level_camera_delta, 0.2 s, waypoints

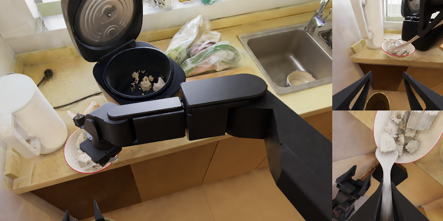R -168 614 249, -18 97 -18, 61 26 75, 16. L -227 683 138, -33 24 91, 94 0 34, 70. Camera 773, 0 83 56, 100 0 0

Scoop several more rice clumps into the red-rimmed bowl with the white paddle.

R484475505489513495484 L500500500500500500499
